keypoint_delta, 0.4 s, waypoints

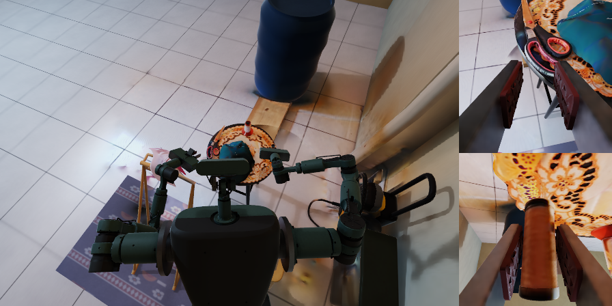R 227 1170 678, 9 71 70, -99 0 13, 21. L -202 1138 630, 48 61 63, 79 0 -61, 21. Camera 1241, -2 87 49, 100 2 0

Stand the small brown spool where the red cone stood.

R501515500489499501511499498 L501500499495501505502500498
